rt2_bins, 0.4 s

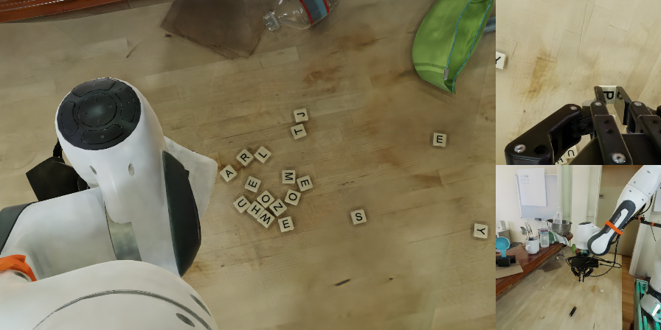R 416 63 60, -1 1 -100, 93 37 -1, 17. Camera 219 -35 893, 28 -4 -96, -13 -99 0

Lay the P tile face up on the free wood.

0 126 163 120 128 128 112 254
